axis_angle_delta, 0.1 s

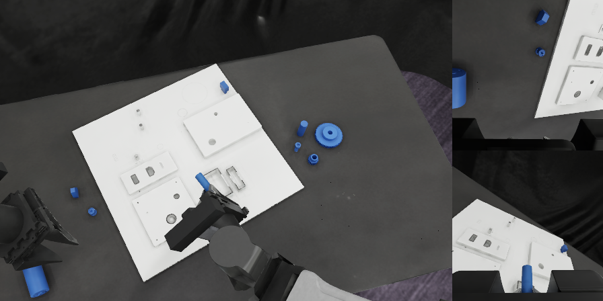R 381 -43 107, 94 20 -26, 30 -84 45, 12. L 347 225 127, 0 -36 -93, 41 -85 33, 38. Camera 159 -2 780, 40 -13 -91, -29 -96 1

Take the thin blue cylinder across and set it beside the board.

right position: -1.7 6.6 1.3; rotation: -0.82 -0.51 0.26 12.0; gripper: 0.0
left position: 3.8 -7.6 4.8; rotation: -0.61 -0.68 0.40 22.2; gripper: 4.0
